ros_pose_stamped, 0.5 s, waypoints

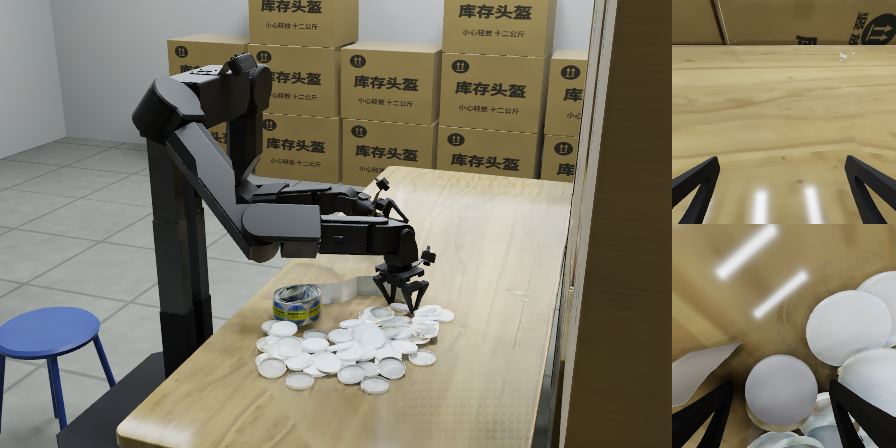R 548 -132 20, 10 1 -100, 83 -55 7, 76. L 441 229 71, 93 0 -36, 1 -100 1, 99. Camera 941 -1668 792, -32 88 -34, 94 34 0
right_pose: {position: {x: 0.5477, y: -0.1325, z: 0.0196}, orientation: {x: 0.879, y: 0.475, z: 0.045, w: 0.018}}
right_gripper: {position: 0.0757}
left_pose: {position: {x: 0.4407, y: 0.2291, z: 0.0711}, orientation: {x: 0.825, y: 0.005, z: 0.566, w: 0.001}}
left_gripper: {position: 0.0989}

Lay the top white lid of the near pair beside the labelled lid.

right_pose: {position: {x: 0.5478, y: -0.1325, z: 0.0175}, orientation: {x: 0.880, y: 0.473, z: 0.044, w: 0.025}}
right_gripper: {position: 0.0750}
